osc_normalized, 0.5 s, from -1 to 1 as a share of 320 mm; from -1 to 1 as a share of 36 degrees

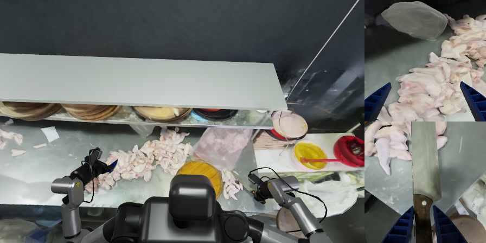R 191 -431 96, 11 9 -99, 67 -74 1, 27. L 336 419 218, 75 -30 -59, -38 -93 0, 102. Camera -97 18 1280, 55 -1 -84, 2 -100 2

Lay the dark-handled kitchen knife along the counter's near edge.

[-0.076, 0.002, -0.079, 0.012, 0.009, 0.651, 1.00, 0.000, 0.000, 0.000, 0.000, 0.000, 0.000, -1.00]
